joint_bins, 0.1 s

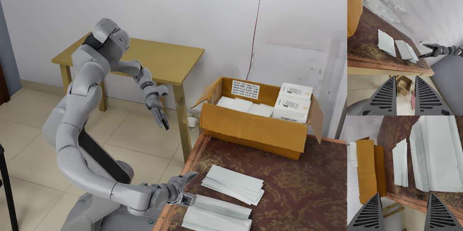R joints -54 -65 1 -82 129 -77 -8, 433 -241 141, 27 77 -58, -19 -54 -82, 119. L joints 116 8 -34 -142 -36 42 -59, 222 138 156, 53 -76 -37, -43 -62 66, 49. Base. Camera 629 -1392 1301, -19 80 -56, 97 23 0

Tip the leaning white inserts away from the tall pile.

128 128 128 128 128 128 128 253 128 128 128 128 128 128 128 106 131 126 128
